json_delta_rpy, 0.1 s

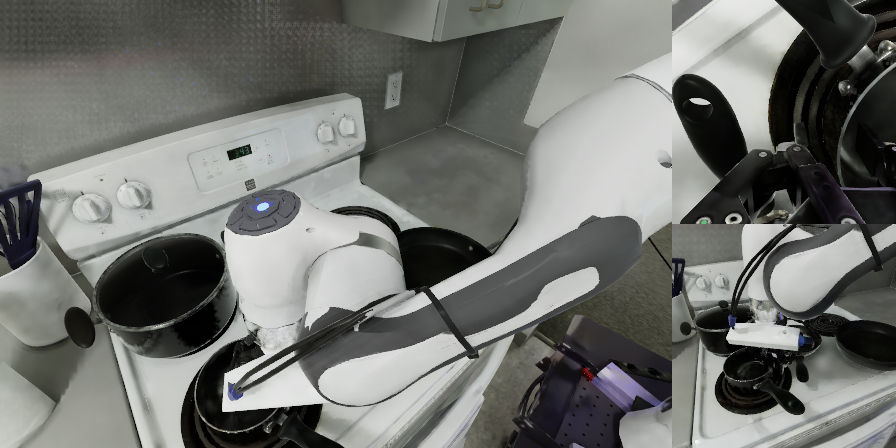R 505 430 65, 1 1 -100, 65 76 1, 42. Camera 287 548 589, 54 -54 -64, -71 -71 0

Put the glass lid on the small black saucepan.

{"arm": {"position": {"x": -0.2, "y": 0.0, "z": 2.9}, "grip": 0.48}}
